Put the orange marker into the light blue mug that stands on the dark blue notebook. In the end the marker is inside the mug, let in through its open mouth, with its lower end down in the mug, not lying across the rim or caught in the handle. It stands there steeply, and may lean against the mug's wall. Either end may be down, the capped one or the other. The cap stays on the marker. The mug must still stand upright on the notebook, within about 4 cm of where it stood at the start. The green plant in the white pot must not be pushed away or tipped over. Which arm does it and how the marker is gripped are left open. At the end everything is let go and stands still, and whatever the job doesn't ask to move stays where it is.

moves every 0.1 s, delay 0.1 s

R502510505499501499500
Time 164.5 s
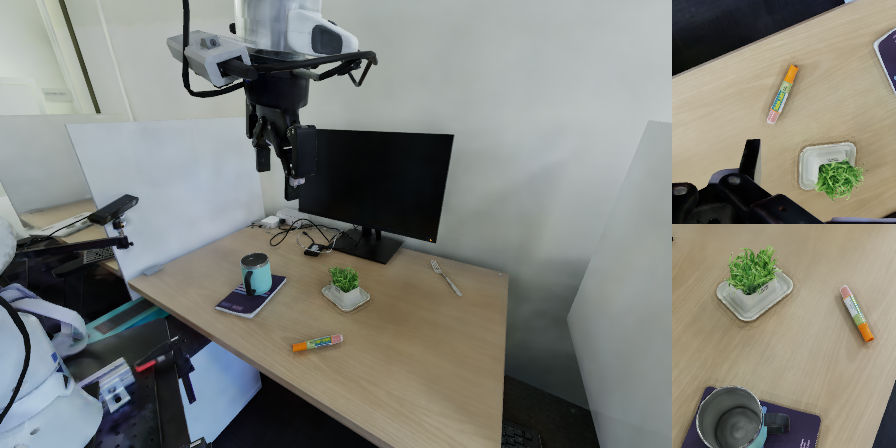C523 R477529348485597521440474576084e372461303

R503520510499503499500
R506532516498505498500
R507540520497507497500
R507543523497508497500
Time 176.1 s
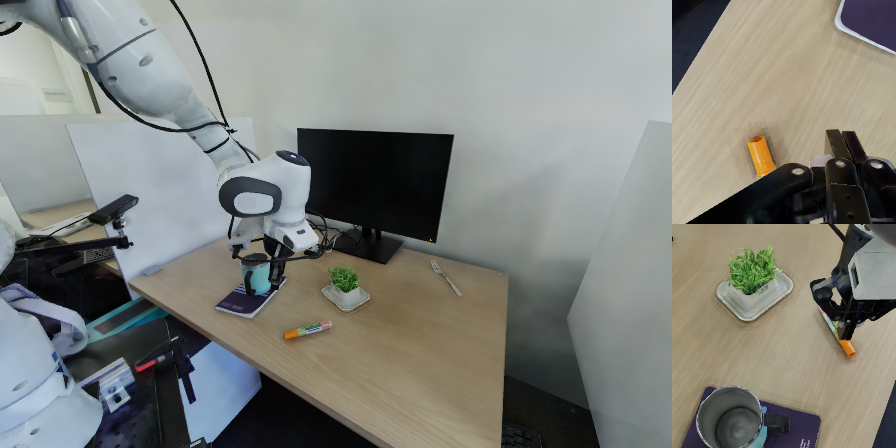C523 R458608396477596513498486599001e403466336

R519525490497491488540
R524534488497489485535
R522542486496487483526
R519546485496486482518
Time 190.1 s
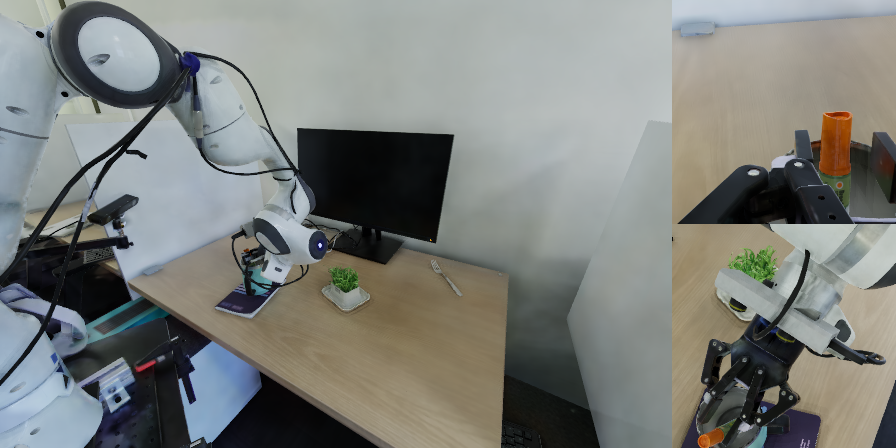C523 R427609443430539560565500576036e426485352

R499498499
R499498498
R499498498
R498499498
R498499498
hold
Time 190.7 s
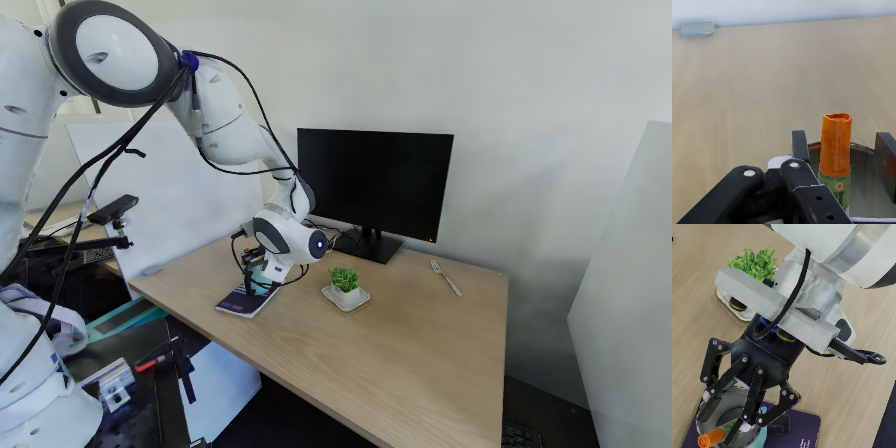C523 R427608443430539560565500576038e426484352

hold
R504494497
R507489495
R512478490500499501540
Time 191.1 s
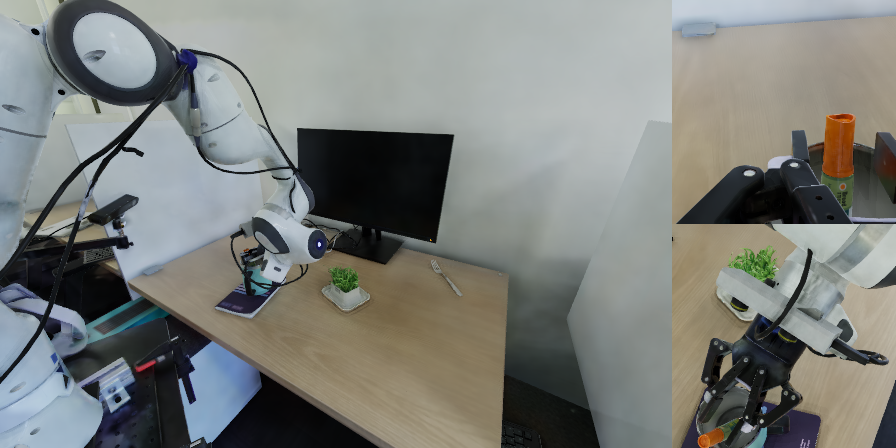C523 R427608442431539560565500576038e425484352

R515468486500499501540
R516460482499499502540
R516456480498498502535
R511461481497498502526
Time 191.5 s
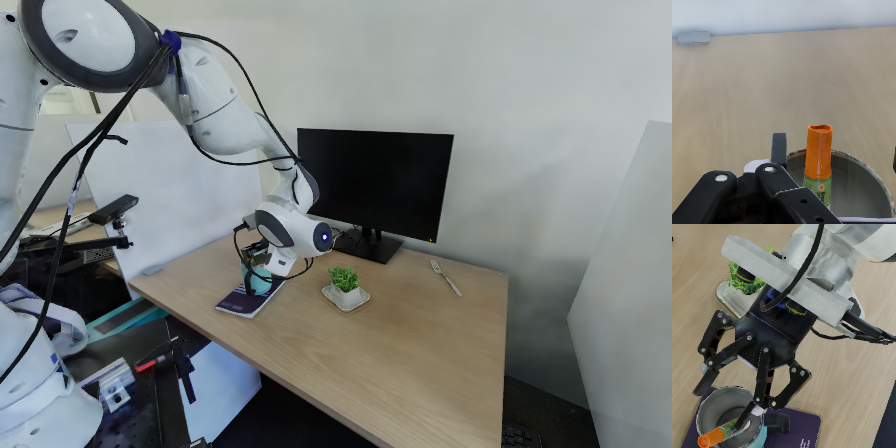C523 R432600440432539562566497575062e423480349

R507468483497498502517
R502481486497498502509
R499491489497498502500
R498498491496498502500
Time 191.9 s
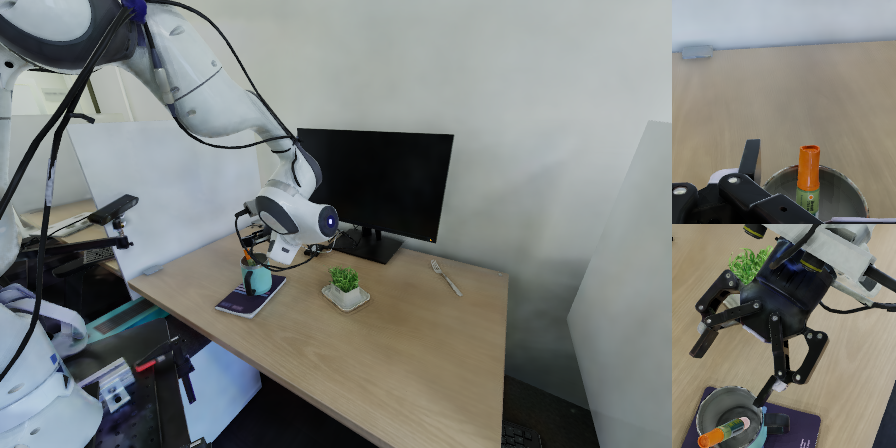C523 R435590438432539562567496575084e419476344

R498501492496497503500
R498501493497497503500
R499501493497497502500
R501500495498498502500
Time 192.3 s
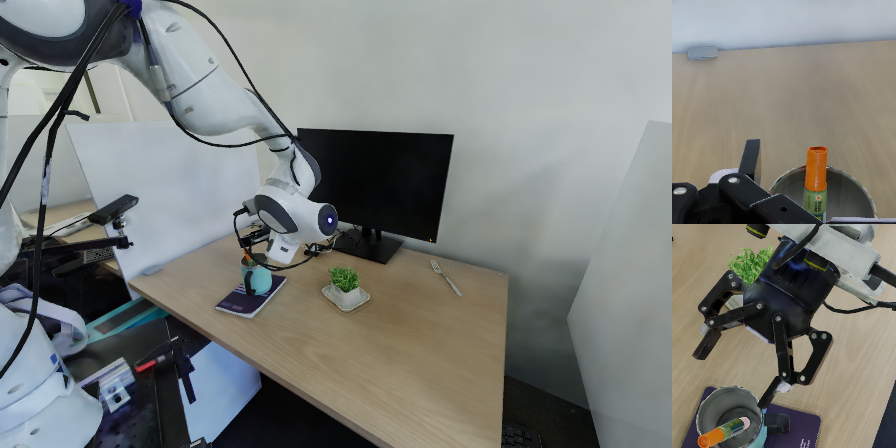C523 R434590437431539561566498575084e418475344

R502500498
hold
R501500503
R500500504
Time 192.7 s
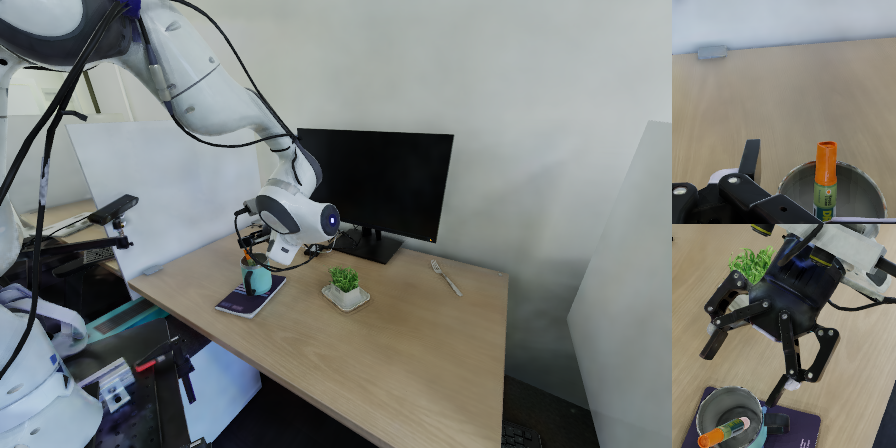C523 R434590435430539560565500576084e419475343

R500501503
R501502502
R501503501
R501503501
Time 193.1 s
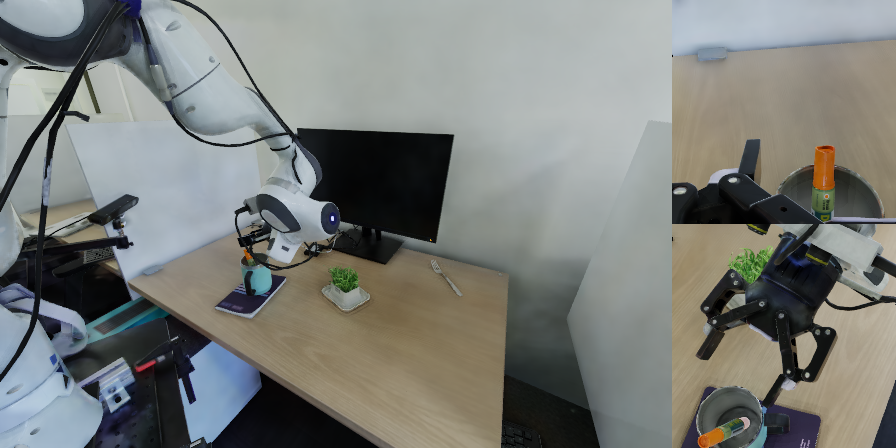C523 R434589436430539560565500576084e419475344

R501502500
hold
hold
hold
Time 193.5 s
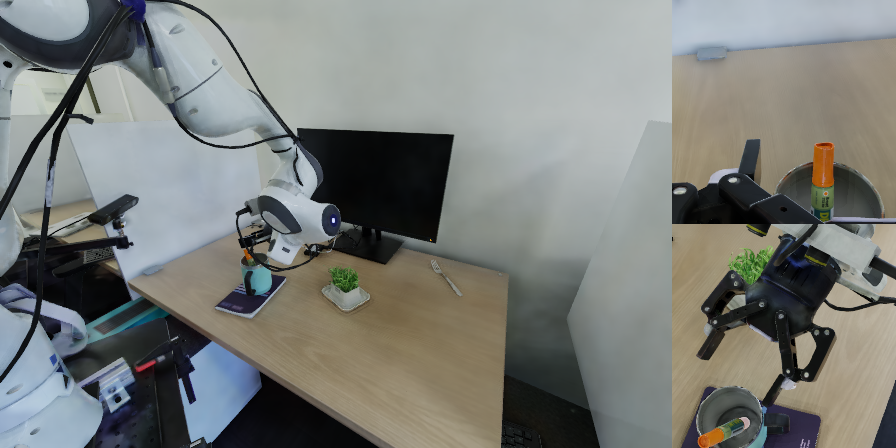C523 R435590436430539560565500576084e419476344

hold
hold
hold
hold
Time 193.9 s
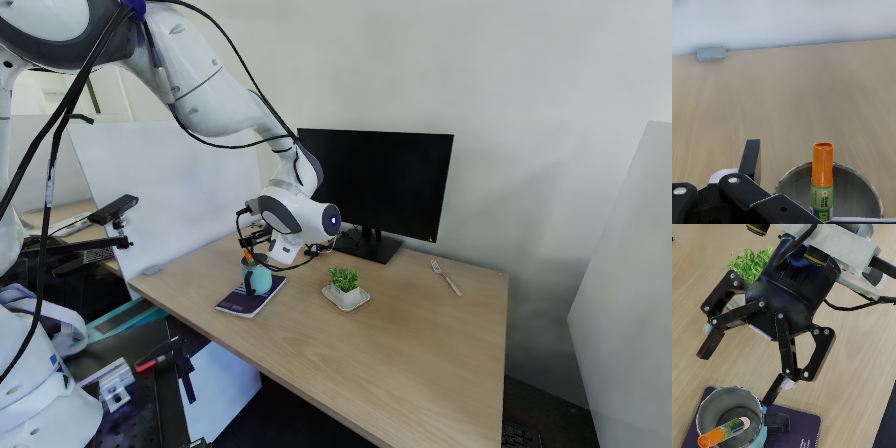C523 R435590436430539560565500576084e419476344

hold
hold
hold
hold
